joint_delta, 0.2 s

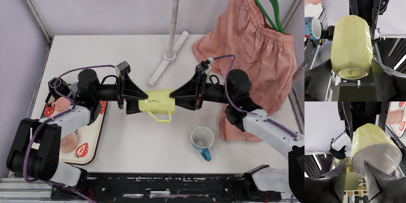R joints 23 74 39 33 -55 90, 229 -28 279, 19 98 -2, -4 -2 -100, 34. L joints -15 84 37 45 75 -88, 232 64 244, 0 -100 0, 1 0 100, 74. Camera -170 17 948, 50 3 -87, 1 -100 -3

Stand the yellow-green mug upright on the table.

R527520509528547507499 L500500500500499500459
